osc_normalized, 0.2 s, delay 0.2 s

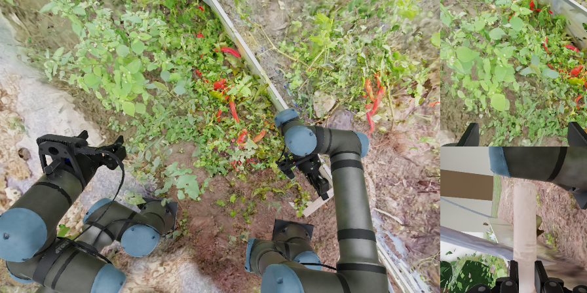R 261 -305 220, -78 -59 -20, 10 19 -98, 19. L 372 357 451, 49 1 -87, 2 -100 0, 87. Camera 461 53 1092, -11 2 -99, 16 -99 -3

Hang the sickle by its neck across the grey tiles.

[-0.005, 0.000, -0.003, 0.000, 0.000, 0.000, -0.34, 0.000, 0.000, 0.000, 0.000, 0.000, 0.000, -0.99]
